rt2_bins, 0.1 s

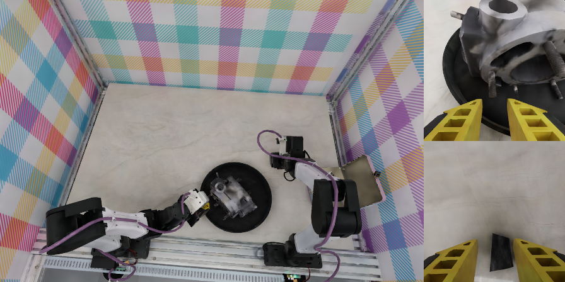R 376 -282 29, 52 6 -85, 11 -99 0, 36. L 166 20 61, 57 -65 -50, -76 -65 -2, 25. Camera -90 -10 1000, 48 1 -88, 5 -100 1

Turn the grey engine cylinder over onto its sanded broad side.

0 128 128 127 128 128 128 158 129 127 127 127 129 128 190
